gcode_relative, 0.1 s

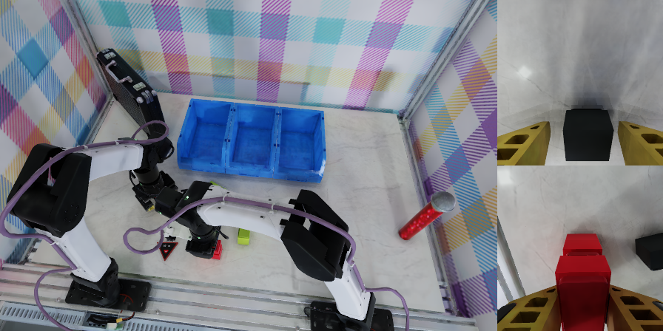R 136 74 63, 1 0 -100, 100 -7 1, 31. L 273 247 18, 0 0 -100, 74 -67 0, 55. Camera -128 -44 833, 57 4 -82, 10 -99 2

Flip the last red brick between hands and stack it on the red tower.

T1 G91 G1 X-0.7 Y-0.9 Z-7.0 A-1.0 B0.4 C-0.3 S23.8
T2 G91 G1 X0.0 Y0.0 Z0.0 A0.0 B0.0 C0.0 S54.4
